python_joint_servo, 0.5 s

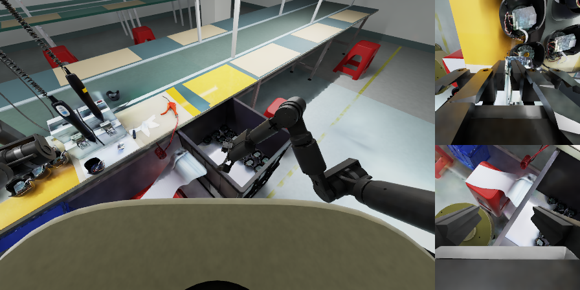R joints -54 92 61 -100 39 105 -29, 448 -14 123, 12 49 -86, 97 -23 1, 78. L joints -141 -61 67 -58 1 112 -98, 471 779 111, 3 2 -100, 71 71 4, 9. Torso joints 75. Base. Camera 117 0 686, 59 0 -81, 0 -100 0
right.servo_j([-0.938, 1.599, 1.065, -1.739, 0.685, 1.838, -0.507])
right.gripper.move(0.078)
left.servo_j([-2.464, -1.065, 1.173, -1.013, 0.024, 1.963, -1.713])
left.gripper.move(0.009)
torso.move(0.075)
base.move(0.000, 0.000, 0.000)

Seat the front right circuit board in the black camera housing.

left.servo_j([-2.277, -1.286, 1.135, -1.512, 0.104, 2.228, -1.713])
left.gripper.move(0.004)
